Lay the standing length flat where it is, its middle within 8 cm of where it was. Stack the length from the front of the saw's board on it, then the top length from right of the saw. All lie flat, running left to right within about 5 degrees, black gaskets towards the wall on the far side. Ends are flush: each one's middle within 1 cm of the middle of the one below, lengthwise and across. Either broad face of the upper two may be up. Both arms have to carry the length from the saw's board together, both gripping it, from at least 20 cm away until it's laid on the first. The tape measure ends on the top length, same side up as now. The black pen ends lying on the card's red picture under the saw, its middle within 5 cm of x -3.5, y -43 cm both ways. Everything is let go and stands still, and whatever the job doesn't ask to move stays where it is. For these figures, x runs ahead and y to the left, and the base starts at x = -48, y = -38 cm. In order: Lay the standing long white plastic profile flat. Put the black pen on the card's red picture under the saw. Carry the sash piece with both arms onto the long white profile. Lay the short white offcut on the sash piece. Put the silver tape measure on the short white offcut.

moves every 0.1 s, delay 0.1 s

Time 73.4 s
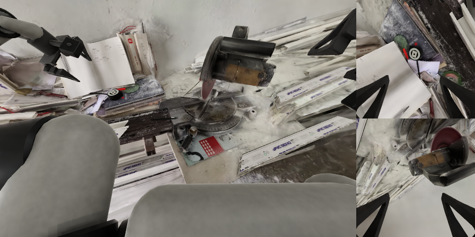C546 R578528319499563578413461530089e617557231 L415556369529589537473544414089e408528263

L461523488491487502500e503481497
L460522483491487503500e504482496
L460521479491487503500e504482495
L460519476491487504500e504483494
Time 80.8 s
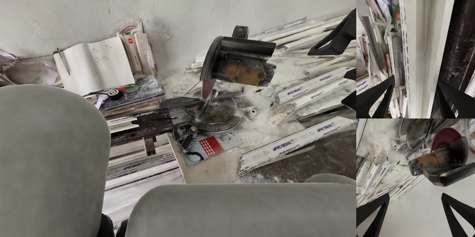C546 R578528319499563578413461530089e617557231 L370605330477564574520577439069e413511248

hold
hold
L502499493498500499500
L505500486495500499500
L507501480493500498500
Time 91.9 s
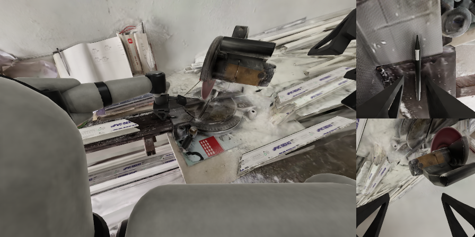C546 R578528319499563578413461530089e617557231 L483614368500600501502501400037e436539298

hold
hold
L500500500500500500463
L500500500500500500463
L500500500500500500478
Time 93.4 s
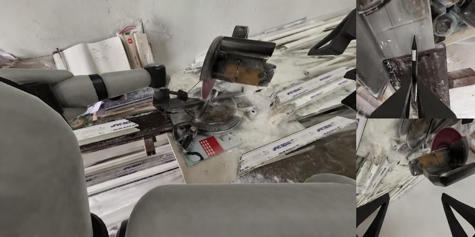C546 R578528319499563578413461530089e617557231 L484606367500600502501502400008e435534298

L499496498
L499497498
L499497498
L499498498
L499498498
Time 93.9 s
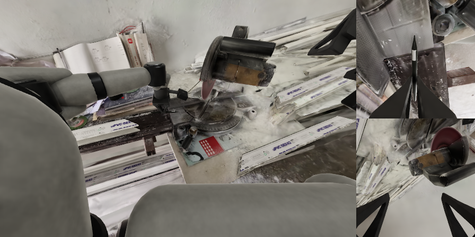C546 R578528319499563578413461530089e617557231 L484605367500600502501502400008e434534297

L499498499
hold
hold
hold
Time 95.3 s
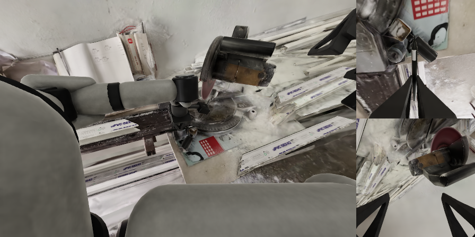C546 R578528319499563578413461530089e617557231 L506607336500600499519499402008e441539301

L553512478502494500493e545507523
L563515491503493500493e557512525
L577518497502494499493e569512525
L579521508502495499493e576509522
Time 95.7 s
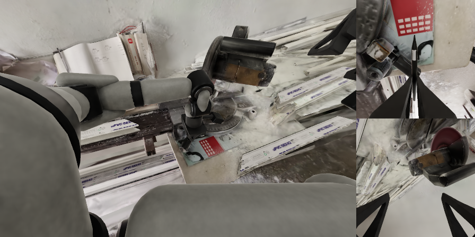C546 R578528319499563578413461530089e617557231 L517612332500600499525499403008e452541306

L572521514502497499493
L549526513
L531536509e540504500
L515539501e526501499
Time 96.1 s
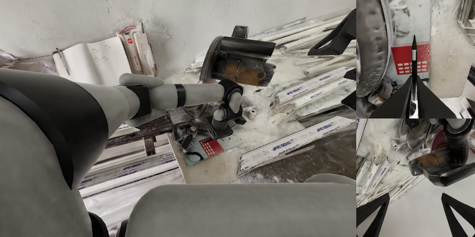C546 R578528319499563578413461530089e617557231 L541622337500600501529501404008e475544311

L506530501
L505516504
L503514501
L501509498
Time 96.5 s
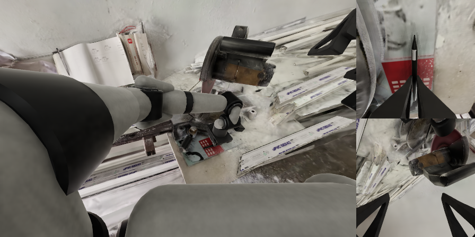C546 R578528319499563578413461530089e617557231 L543632338500600501529501404008e481545311

L502504500e504497500
L502502500e504495500
hold
hold
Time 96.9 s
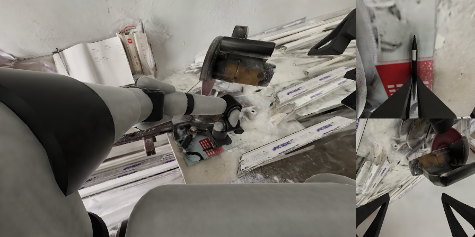C546 R578528319499563578413461530089e617557231 L543634337500600500529500404008e482546310

L501500502
hold
hold
hold
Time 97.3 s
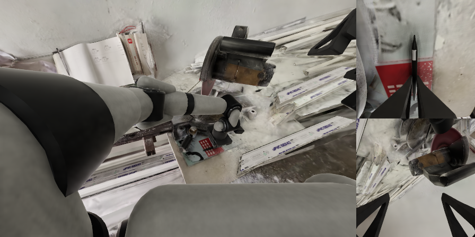C546 R578528319499563578413461530089e617557231 L543634337501600500529500404008e482545310

hold
L500500500500500500540
L500500500500499500540
L500500500500499500535
L500500500500500500514
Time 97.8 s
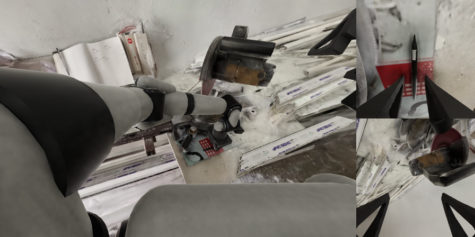C546 R578528319499563578413461530089e617557231 L543634337500600500530500404047e482545310

hold
hold
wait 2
L500487500
L500473500
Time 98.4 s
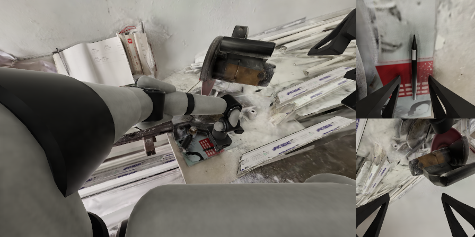C546 R578528319499563578413461530089e617557231 L543634337500600500530500404049e482544310

L494459496501499500500
L484454492502497501500e479466501
L470467483503495501500e476448496
L462476482506494502500
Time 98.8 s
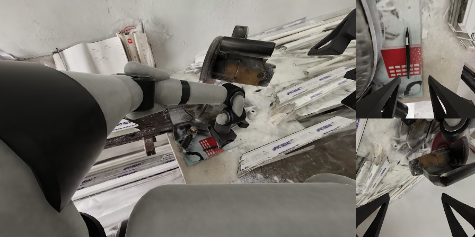C546 R578528319499563578413461530089e617557231 L541619332502600500532499405049e477535310

L463483483505494502500
L471482490505495501500e496443481
L481487494504496500500e500461484
L486491493502498501500
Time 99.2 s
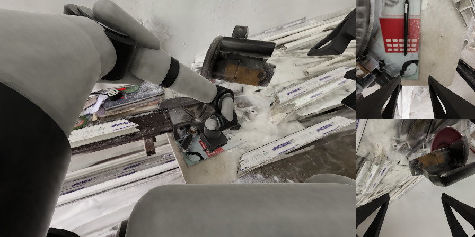C546 R578528319499563578413461530089e617557231 L528614325500600505538505408049e472514306

L494496496
L496499498
L498500501
hold
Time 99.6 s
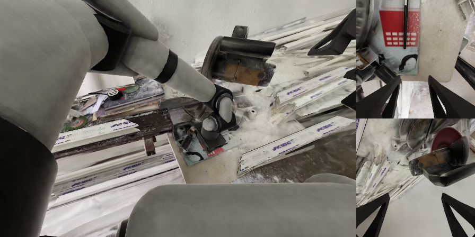C546 R578528319499563578413461530089e617557231 L526612323499600506539506408049e472509303

L498500501
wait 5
B501496499
B501491499
B501486499
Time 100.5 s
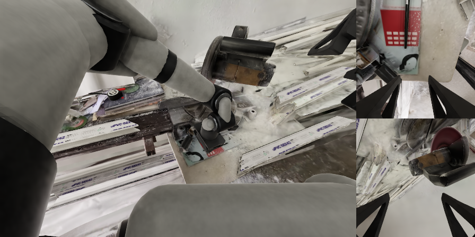C546 R578528319499563578413461530089e618557231 L526612323499600506539506408049e472509303

B502482499
B501481498
B501481498
B501481498
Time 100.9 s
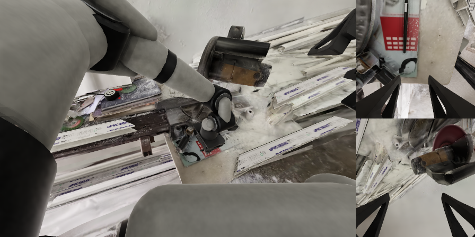C546 R578528319499563578413461530089e617557231 L526612323499600506539506408049e472509303

B501481498
B501480499
B501480498
B501480498
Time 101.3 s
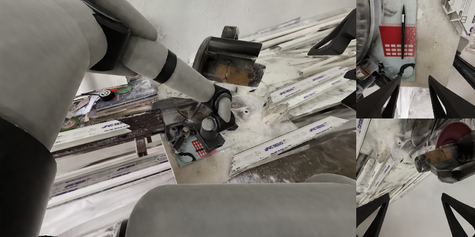C546 R578528319499563578413461530089e617557231 L526612323499600506539506408049e472509303

B501480498
B501481498
B501481498
B501481498
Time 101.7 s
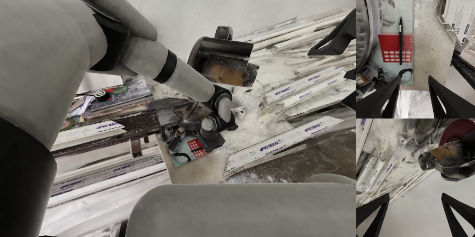C546 R578528319499563578413461530089e617557231 L526612323499600506539506408049e472509303

B501480499
B501480499
B501480498
B501480498
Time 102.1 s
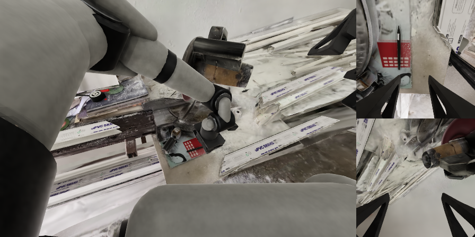C546 R578528319499563578413461530089e617557231 L526612323499600506539506408049e472509303

B500481498
B500481498
B501481498
B501480498
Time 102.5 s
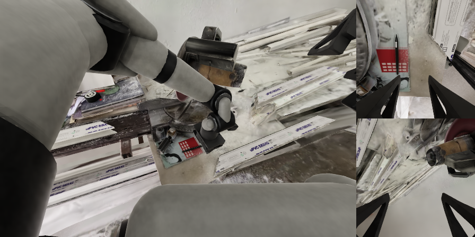C546 R578528319499563578413461530089e617557231 L526612323499600506539506408049e472509303

B501480498
B501480498
B501480499
B501481499
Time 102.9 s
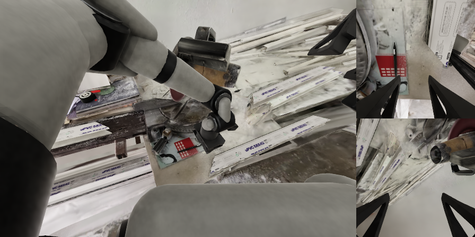C546 R578528319499563578413461530089e617557231 L526612323499600506539506408049e472509303

B501481498
B501481498
B501480498
B501480498
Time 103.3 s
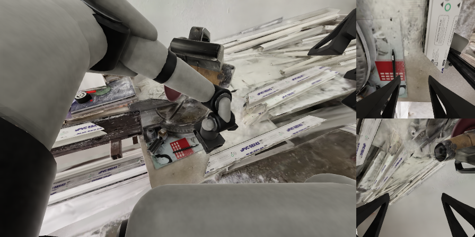C546 R578528319499563578413461530089e617557231 L526612323499600506539506408049e472509303

B501480498
B501480498
B501480498
B501480498
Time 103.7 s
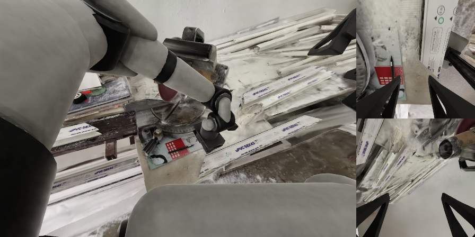C546 R578528319499563578413461530089e617557231 L526612323499600506539506408049e472509303

B501481499
B501481499
B501481498
B501480498
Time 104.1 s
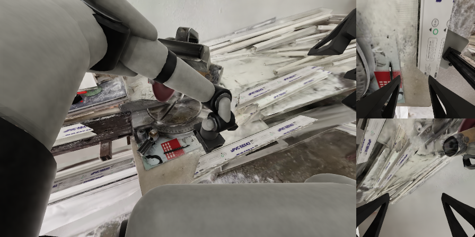C546 R578528319499563578413461530089e617557231 L526612323499600506539506408049e472509303

B500480498
B500480498
B501480498
B501481498
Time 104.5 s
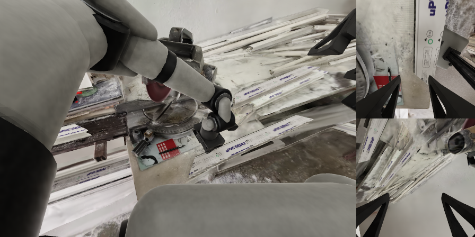C546 R578528319499563578413461530089e617557231 L526612323499600506539506408049e472509303

B501481498
B501481498
B501480499
B501480499
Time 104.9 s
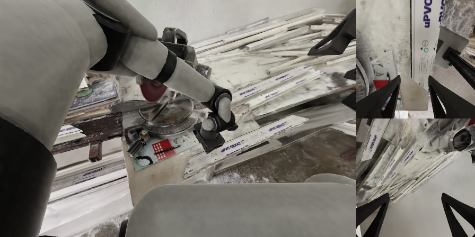C546 R578528319499563578413461530089e617557231 L526612323499600506539506408049e472509303

B501480498
B501480498
B501481498
B501481498
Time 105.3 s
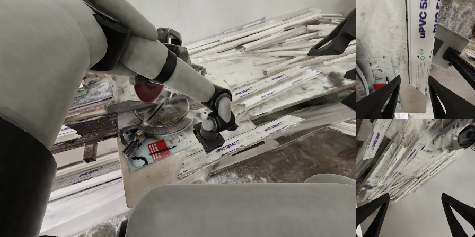C546 R578528319499563578413461530089e617557231 L526612323499600506539506408049e472509303

B501481498
B501480498
B501480498
B501480498
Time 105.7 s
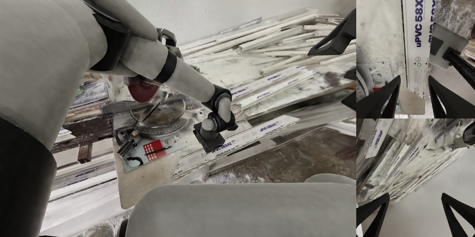C546 R578528319499563578413461530089e617557231 L526612323499600506539506408049e472509303

B501480499
B500485499
B500490499
hold
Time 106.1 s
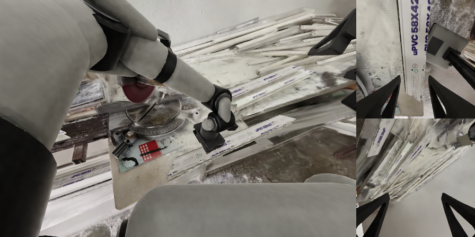C546 R578528319499563578413461530089e617557231 L526612323499600506539506408049e471509303

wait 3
R500500501e500500500
R502499502500500501500e500500501
R504498504500500502500e501500503
R506497507500501504500e501500505
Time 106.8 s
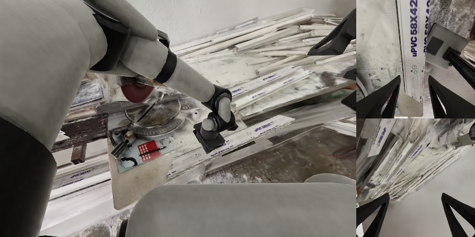C546 R578528319499563577413461530089e617557232 L526612323499600506539506408049e472509303

R508495510500501505500e502500506
R510493512500501507500e502500507
R512493514500502508500e502500508
R513493516500502509500e503500510
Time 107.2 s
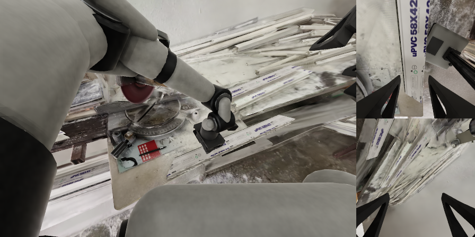C546 R581528323495565576416456532089e618557234 L526612323499600506539506408049e472509303

R514493518500502510500e503500511
R516493520500502510500e503500512
R516494521500502510500e503499513
R517495523499503511500e503498514
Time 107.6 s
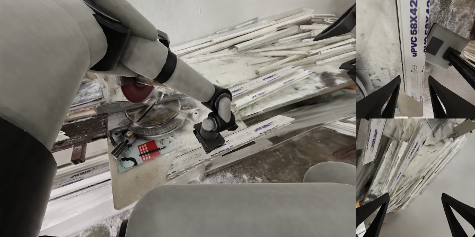C546 R587527331488565575423446535089e620557239 L526612323499600506539506408049e472509303

R517496524498503512500e503498515
R517498526498503512500e503497516
R517499528498503512500e503497516
R516502529497503512500e503496517
